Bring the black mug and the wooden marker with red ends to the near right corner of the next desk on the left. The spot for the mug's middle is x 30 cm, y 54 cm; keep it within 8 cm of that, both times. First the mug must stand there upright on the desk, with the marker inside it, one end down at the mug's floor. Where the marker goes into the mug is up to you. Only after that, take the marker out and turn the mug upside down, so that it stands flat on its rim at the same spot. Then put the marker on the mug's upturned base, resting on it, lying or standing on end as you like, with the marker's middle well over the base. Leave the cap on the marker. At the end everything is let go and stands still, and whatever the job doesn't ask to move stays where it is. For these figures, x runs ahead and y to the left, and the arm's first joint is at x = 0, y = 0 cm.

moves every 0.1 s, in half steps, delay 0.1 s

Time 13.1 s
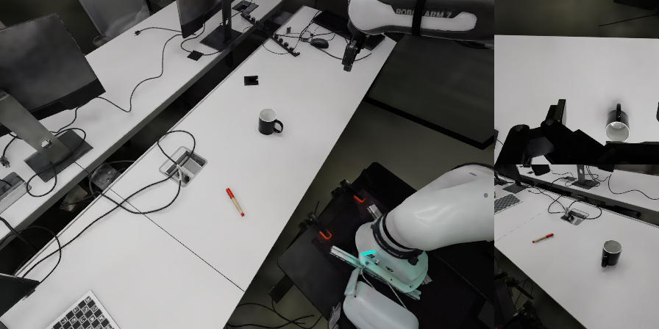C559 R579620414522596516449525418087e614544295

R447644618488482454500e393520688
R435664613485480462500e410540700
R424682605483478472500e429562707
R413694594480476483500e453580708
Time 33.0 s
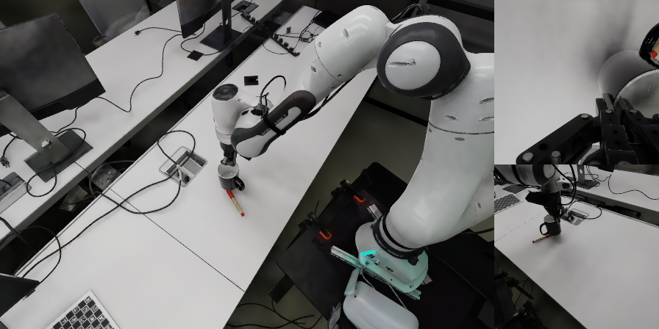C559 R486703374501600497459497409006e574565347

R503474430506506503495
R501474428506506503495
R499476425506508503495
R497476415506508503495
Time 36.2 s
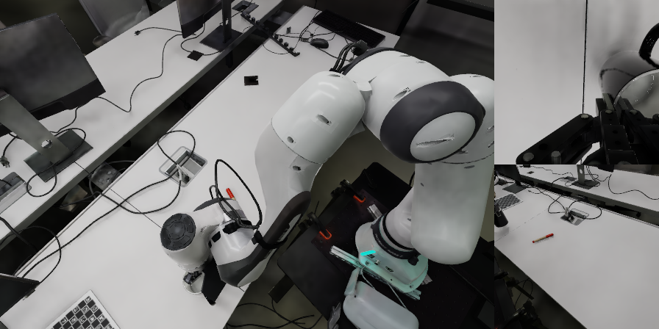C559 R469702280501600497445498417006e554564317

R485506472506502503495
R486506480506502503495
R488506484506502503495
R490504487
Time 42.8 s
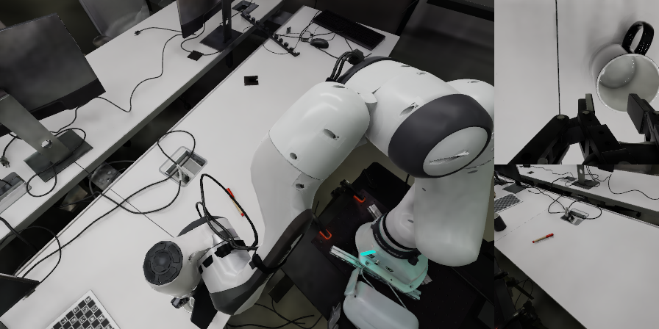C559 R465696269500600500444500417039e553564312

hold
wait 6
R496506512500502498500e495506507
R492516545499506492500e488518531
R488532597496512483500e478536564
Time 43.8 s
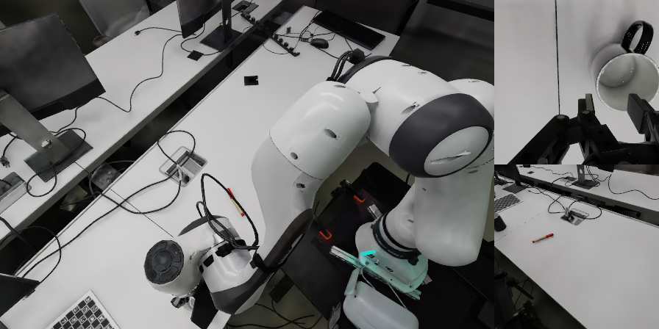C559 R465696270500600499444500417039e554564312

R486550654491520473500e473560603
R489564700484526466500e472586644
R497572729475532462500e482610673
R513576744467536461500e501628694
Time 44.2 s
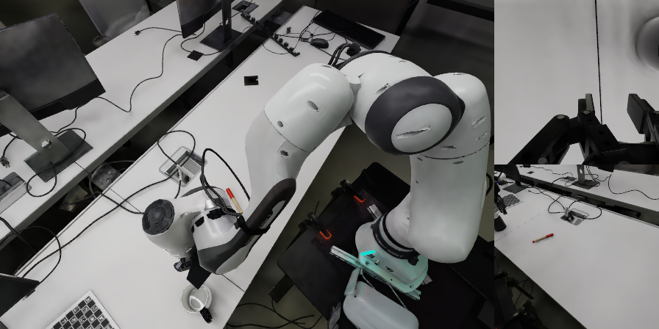C559 R466701295511599497435505424039e553569326

R531572746458538464500e525642697
R549566734455538470500e548648690
R559556713455536476500e567646670
R562548679456532482500e573636640
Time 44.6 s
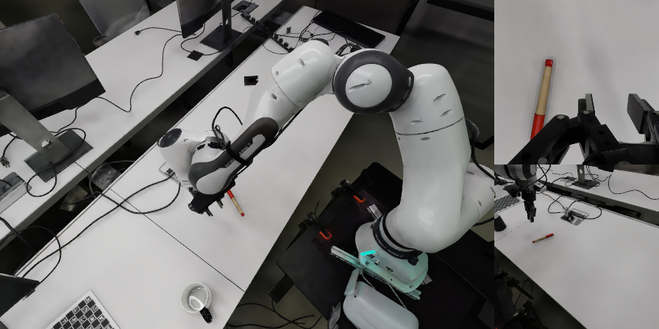C559 R474710335526594476422506437039e559583352

R555536638463526487500e565618605
R533526587473518490500e544590568
R511516538485508494500e516562534
R493508507495502495500
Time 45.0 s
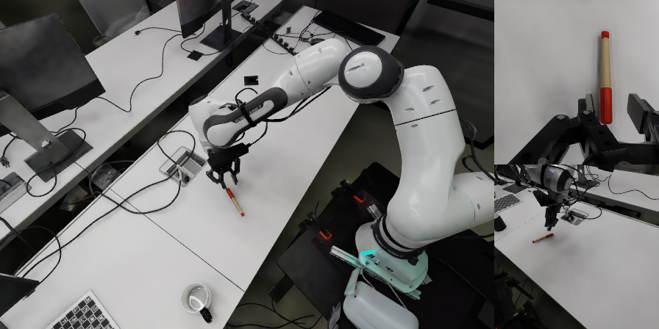C559 R484715357526586457414500448039e570596368

R489504495
R493502495503496494500
R498504502503498492500
R501506508503498492500
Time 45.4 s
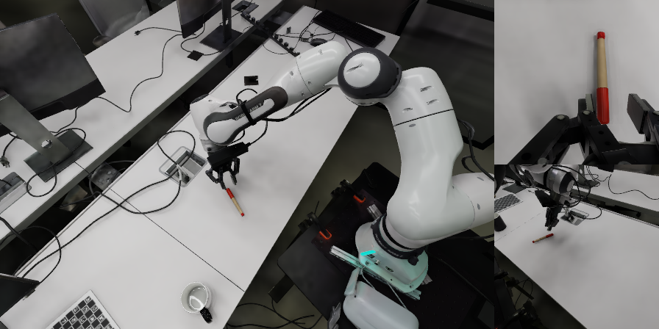C559 R484715357525585453414497449039e571599370

R499508508503500494500
R498508504
R498506500
hold
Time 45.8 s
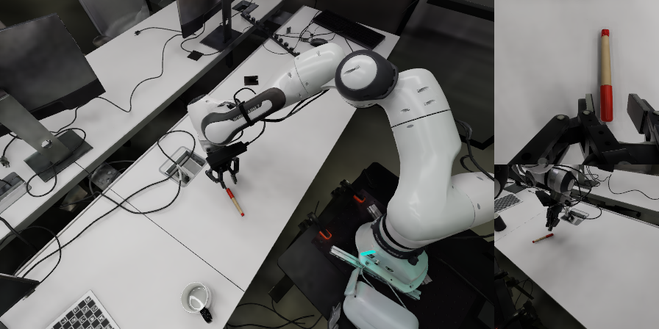C559 R484716358527585455414500448039e570601370

hold
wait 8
R500514500
R498528500
R496546499500502500500
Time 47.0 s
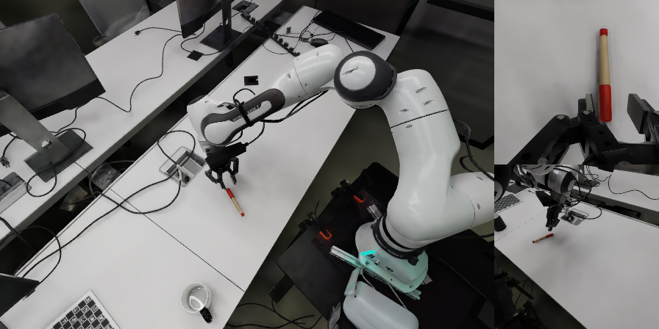C559 R483716358527585454414500449039e569602370

R492562499
R490566501
R486562502
R485552504
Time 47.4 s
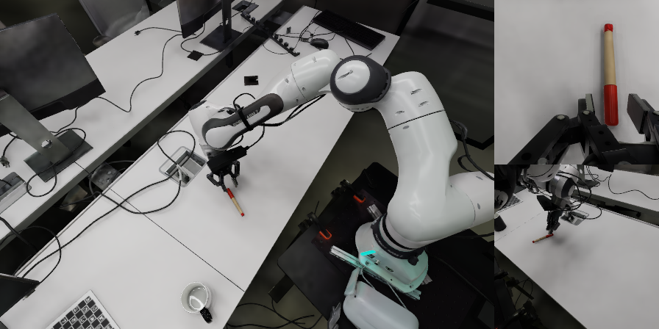C559 R485722357528584454414501449039e568605370

R485542504
R485532506
R485526506
R487522506
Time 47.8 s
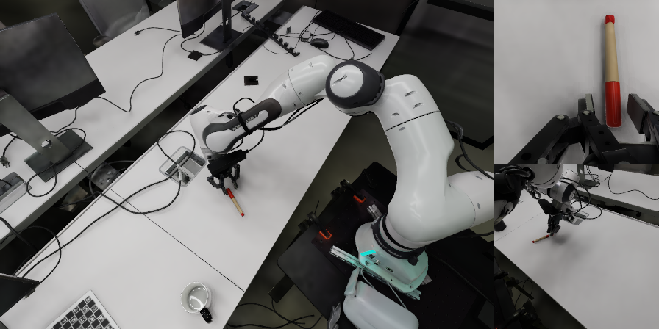C559 R484726357528584453414501449039e567608370

R487520504
R487520504
R489518505
R489518505501500504462
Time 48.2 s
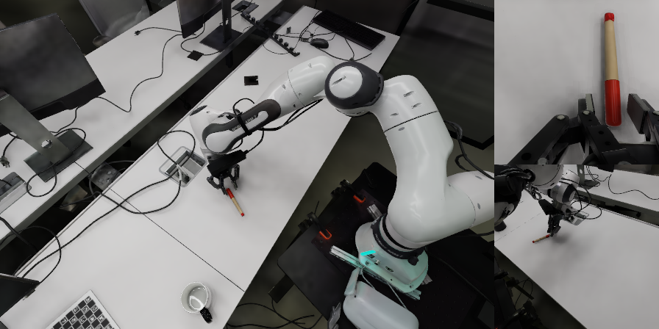C559 R484727357528584453414501450039e567609370

R489518505501500504462
R489518505501500504466
R492516503502500502475
R494510501502500502484
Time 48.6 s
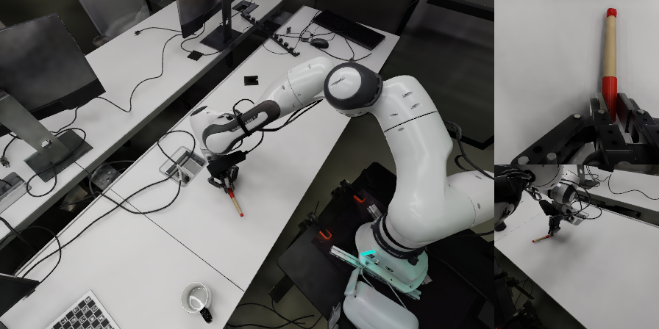C559 R483728357527584454413501450016e566609370

R496510501500500502485
R498510502500500502485
R498510502500500502485
R498510502
R498510502
R498510502
R498510502
R498486502
R498464502
R498442502
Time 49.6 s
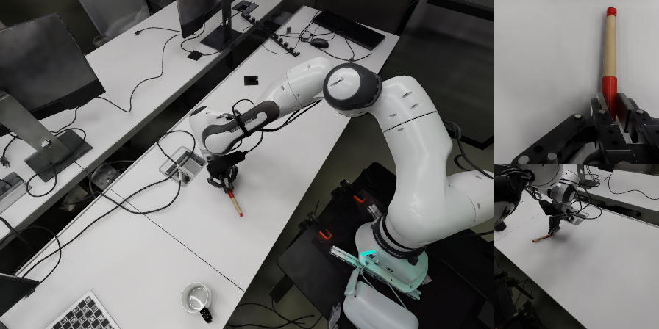C559 R483728358527585454414501450015e566609370

R502420500
R504422497
R513434494
R521450491
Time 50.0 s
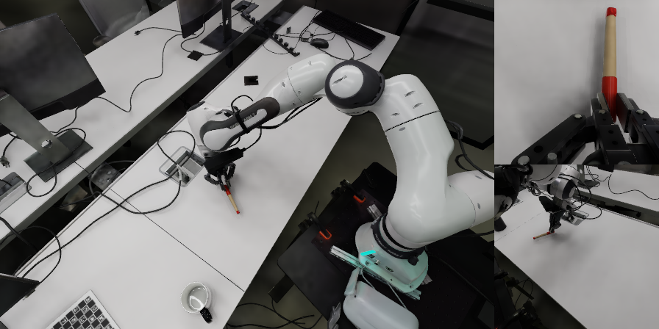C559 R480724359525586455413499450015e566607369

R528462487495500493490
R528464485495500493490
R528466485495500493490
R522468489
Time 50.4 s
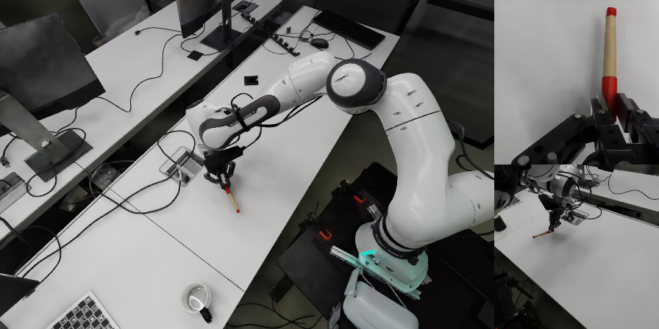C559 R480722359525586455413499450015e567605369

R515474494
R508484497
R502494498
hold
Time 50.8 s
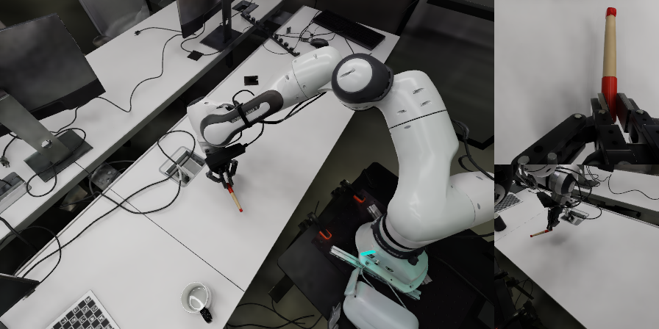C559 R483718358527585454414500450015e568603370

R496506498
R496506499
R496504501
R496504501
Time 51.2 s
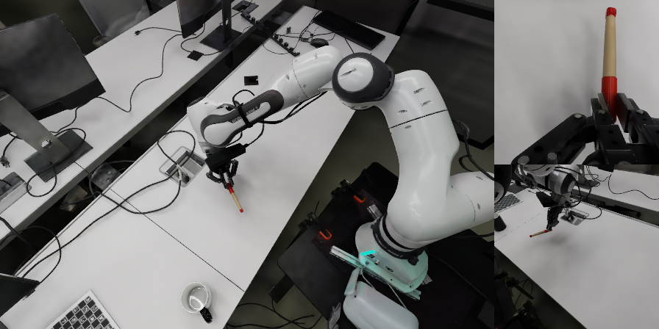C559 R483717357527584454414501450015e568602369

R496504501
R494504501
R496504501
R496504501
R489494478505486509490
R483482458508472513490
R480470437514458520490
R483462429517450522490
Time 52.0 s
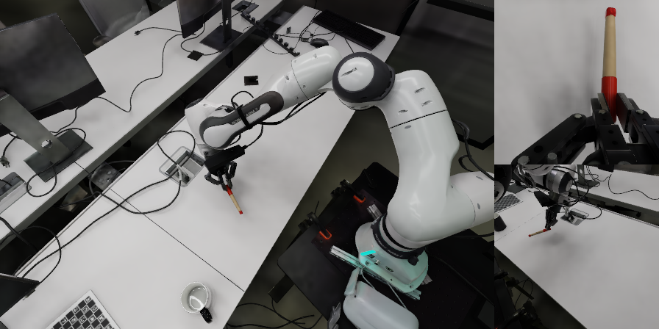C559 R481717354527586456416498446015e568601369

R489456432519446523490
R494454437521446523490
R497456441521446523490
R497456443521446525490
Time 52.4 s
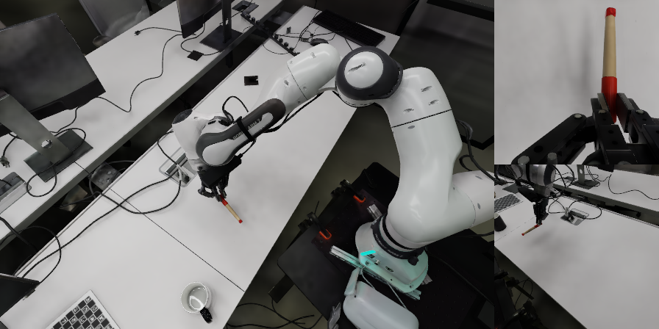C559 R477712343527590466429495430015e566596366

R497458443521446525490
R495458443521446525490
R495456443521446525490
R493456443519444525490
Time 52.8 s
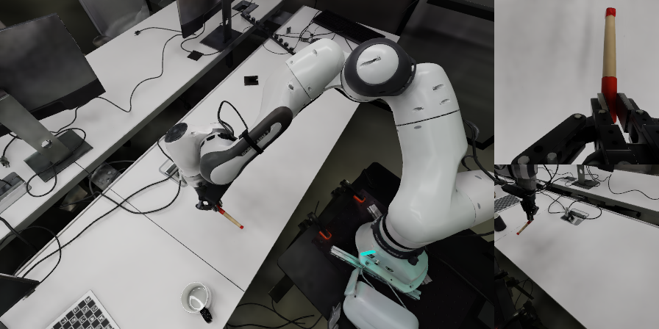C559 R475705330522596481451494413015e566588362

R491454442517444524490
R489454442517444526490
R487454442513446528490
R487454442511446528490
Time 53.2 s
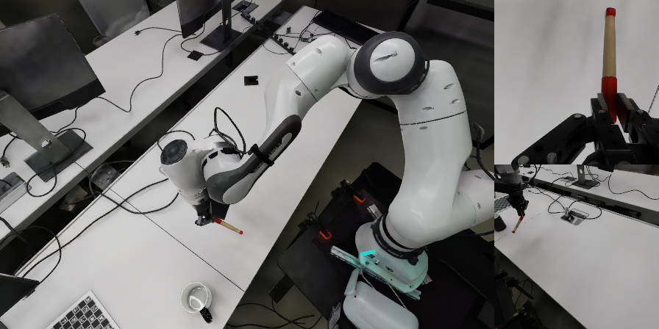C559 R472699319515598491474495404015e566582358

R487454442506446529490
R487452442504446529490
R487452442502446531490
R487452444500446530490
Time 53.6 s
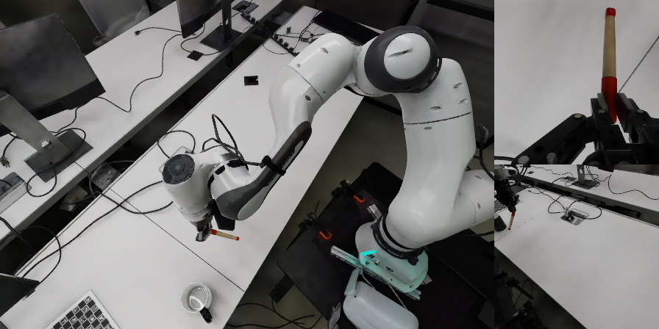C559 R469693307504600494499494400015e567578355

R487452442498446530490
R486452440498446530490
R484452437498446530490
R482450435498446530490
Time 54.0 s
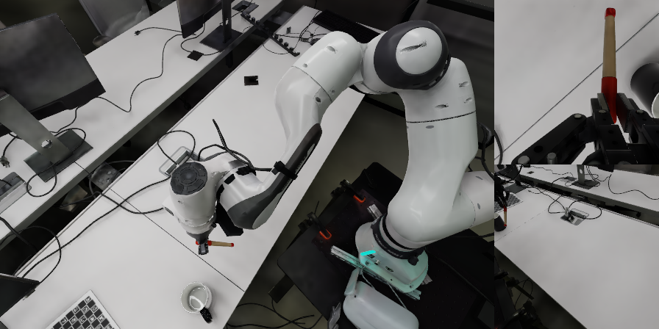C559 R467687297493599491524493403015e569577355

R480452433496446530490
R481454431496446532490
R479460431492446529490
R479466427488446529490
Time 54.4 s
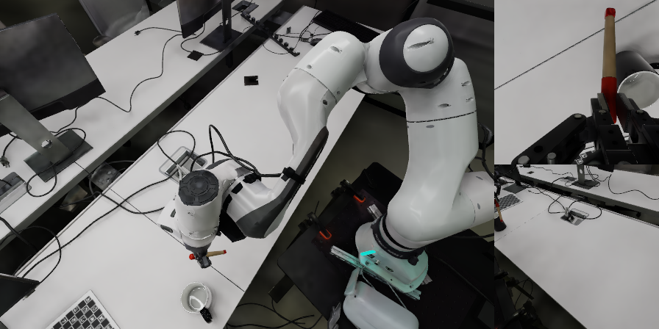C559 R465681286483598487547496412015e569576355

R477472427485446526490
R476476422483446526490
R476484418479446524490
R473486414477446523490
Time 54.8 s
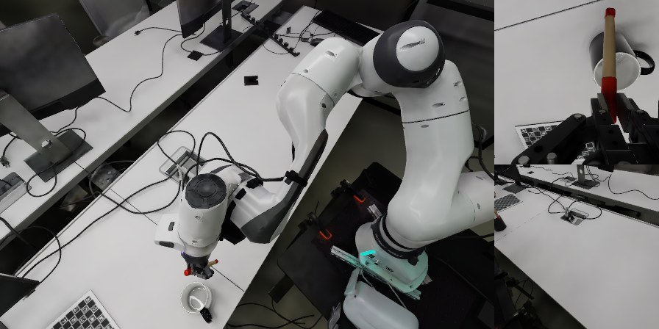C559 R463679276478595476568497426015e568580357

R474488436481460520490
R471488444484464518490
R468490450484466518490
R468490450486468518490
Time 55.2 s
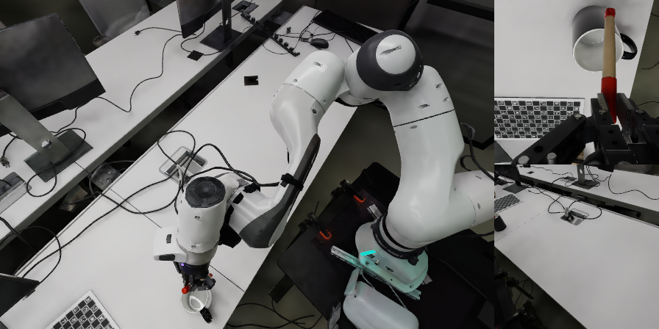C559 R462678266479591464581496441015e564588360

R471490462488476515490
R472492466488478515490
R473492472490480515490
R473492474490480513490
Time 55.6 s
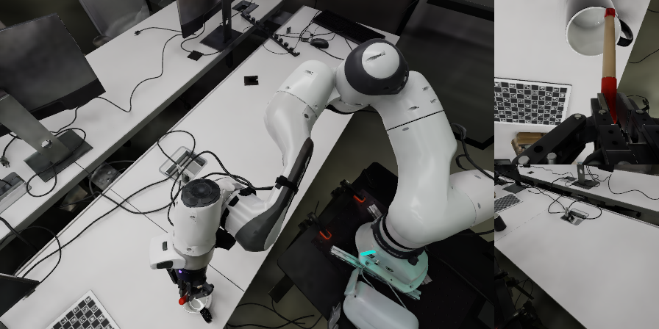C559 R461678260480588457587496451015e562594362

R475492475492482513490
R475492475492482513490
R477494475492484513490
R477494477493484511490
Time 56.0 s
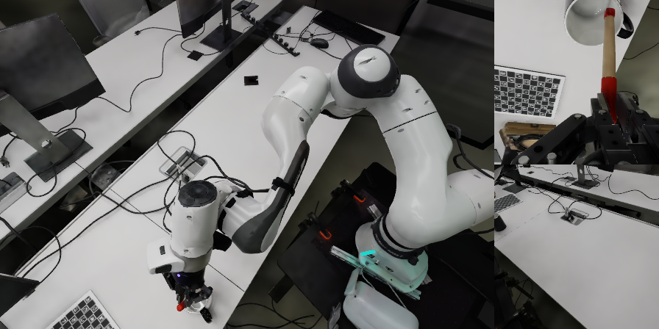C559 R460678257481586453590497457015e560598362

R478494483493488511490
R479494489495490509490
R480492495497494508490
R480492497497494508490
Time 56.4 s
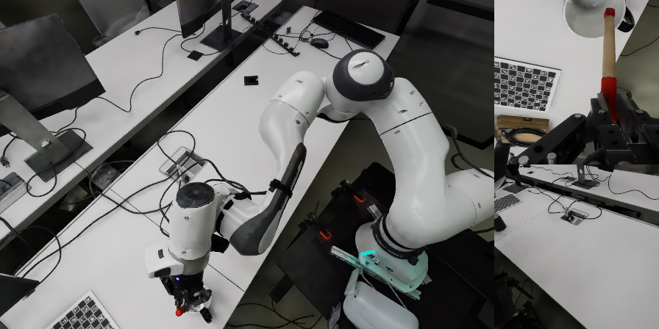C559 R460678255482585450592497461015e559601363

R482492500499496508490
R482492500499496508490
R486492498497496506490
R490496499
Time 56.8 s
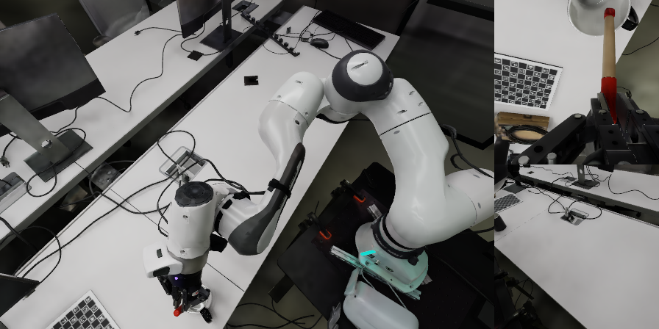C559 R458678255481584450593499463015e559601363

R494498497
hold
hold
hold
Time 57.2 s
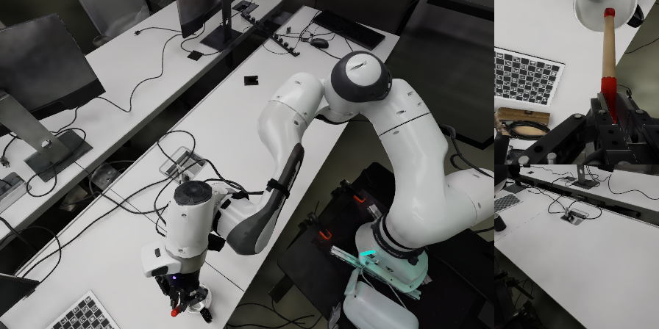C559 R457677254480584449593500464015e558602362

hold
hold
hold
R500530500502502500490
R500560498504502499490
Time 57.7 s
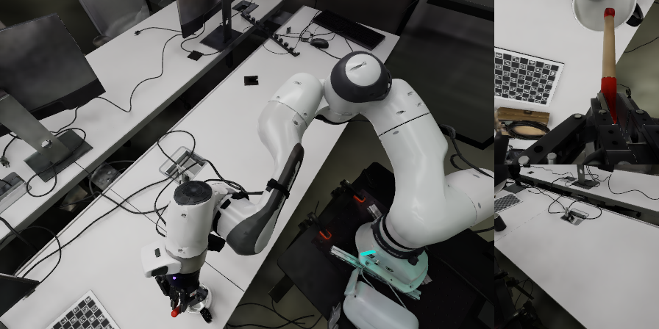C559 R457678254480583449593500464015e558602362

R498572498506502499490
R496582498
R494584497
R494560499
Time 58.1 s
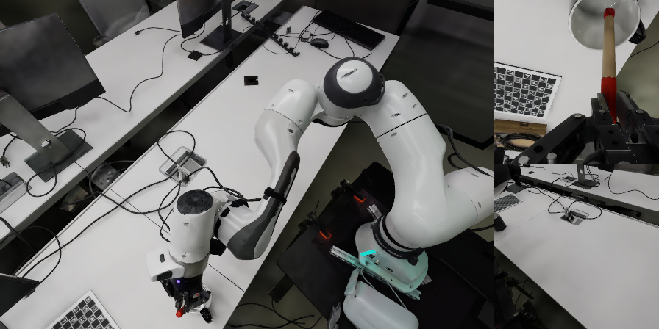C559 R458688254482585450593499464015e556604361

R494554499
R494548499
R494544499
R496542498
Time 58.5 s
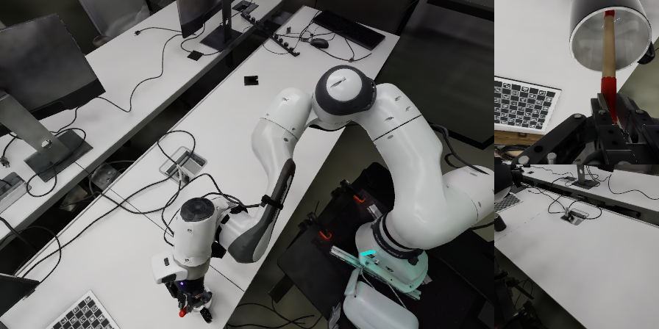C559 R458697254482585450593499464015e553608360

R497532496
R497524494
R497518496
R499514496
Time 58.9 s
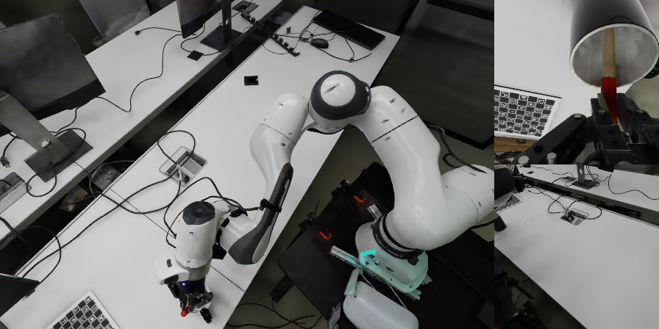C559 R458702255481585450593499464015e552610359

R499510494
R499508492
R499506492
R499506492
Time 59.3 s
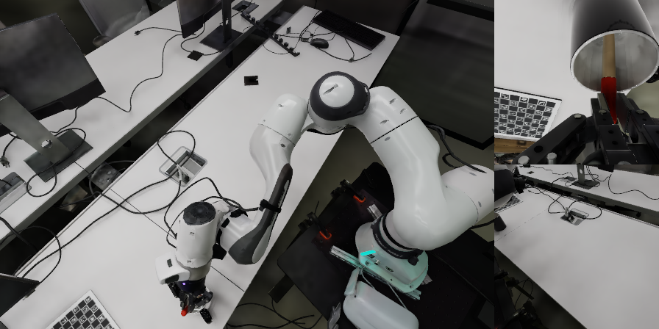C559 R457703255481585450593500464015e552611359

R499506492500502500521
R499506494500502500521
R499504494500502500521
R501504496500502500512
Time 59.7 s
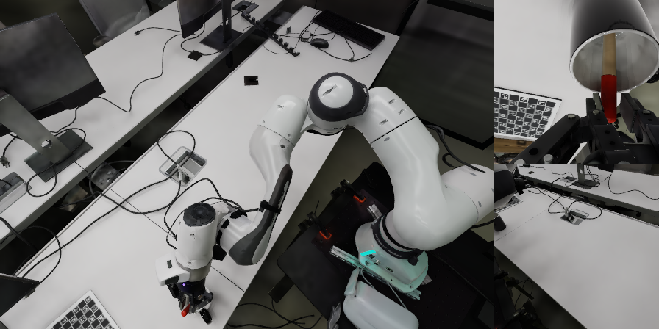C559 R457704254481585450593500464029e551611359

hold
hold
R499498504
R499498504
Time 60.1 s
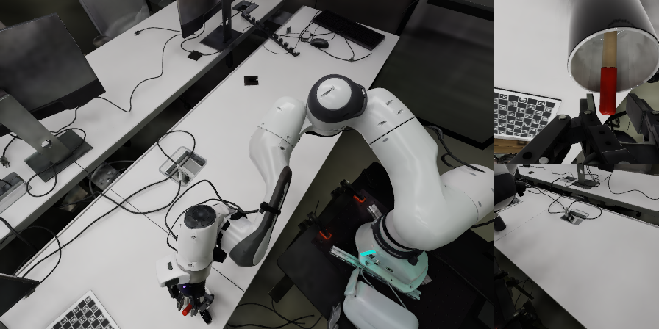C559 R457704253481585450593500463036e551612359

R501498504
R502498502
R502498502
R502498502
R503478504
R503458506
R505440509
R511430511
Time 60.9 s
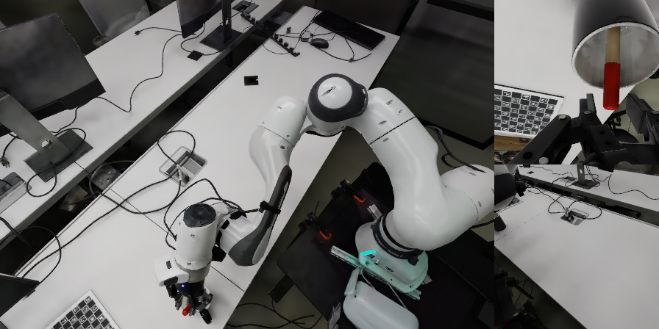C559 R456703254480584450593500463036e551612359

R519450510
R521470511505498495500
R523488509505498495500
R521494507505498495500
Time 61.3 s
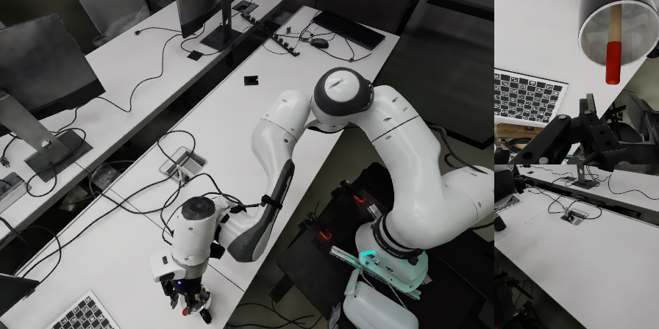C559 R455695254478583449593501462036e553610361

R519496507505498495500
R517494508505498495500
R513494508
R509494507
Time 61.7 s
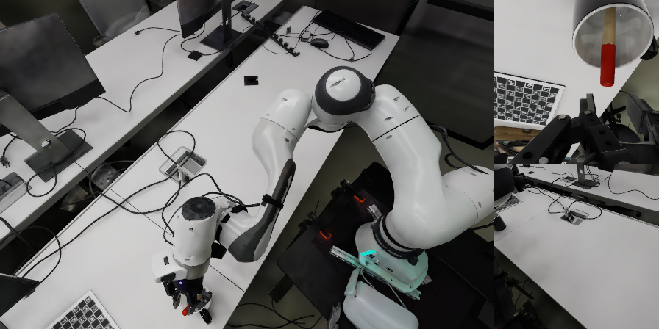C559 R457695254480584450593500462036e554609361

R505496505
hold
hold
hold
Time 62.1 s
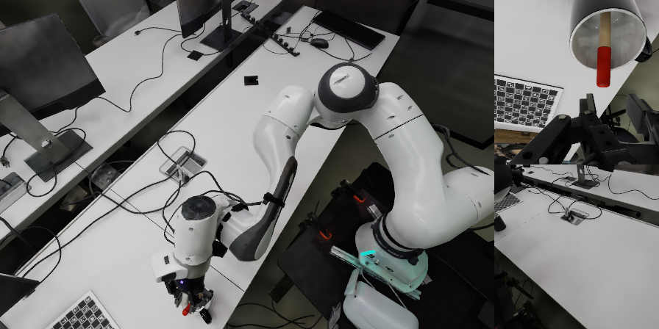C559 R458694255481585451593500463036e554607361

hold
hold
hold
hold
